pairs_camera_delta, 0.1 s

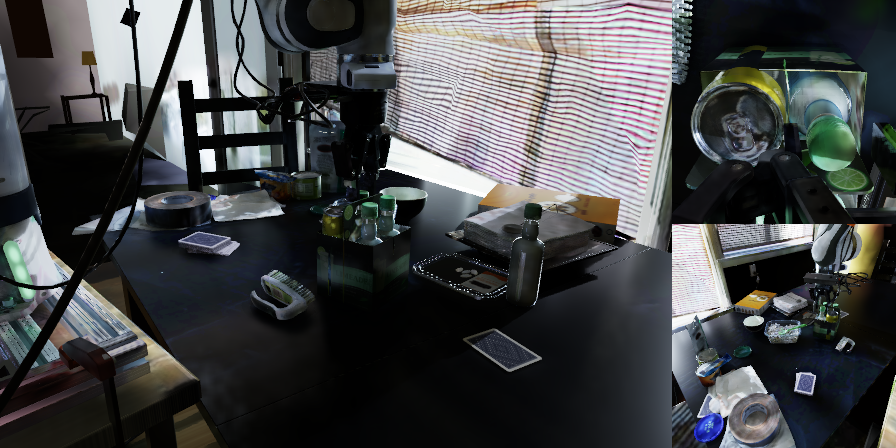R 43 -53 834, -1 95 31, 60 -25 76, 44. Camera 391, 0 -94 -33

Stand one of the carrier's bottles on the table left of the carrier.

position x=-3 y=+1 z=-2 rotation rx=+1.0 ry=-0.3 rz=-0.1 grip=+1
